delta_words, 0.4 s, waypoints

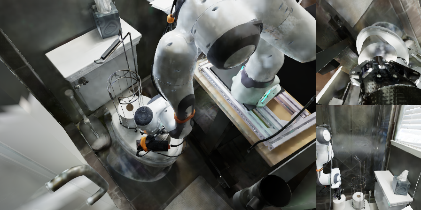R -9 947 421, 11 96 24, -99 10 6, 17. Camera 1161, 0 85 53, 100 0 0

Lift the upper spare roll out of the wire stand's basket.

R left 16 down 42 away 5 tipaway 2 cw 5 tipleft 6 open 19
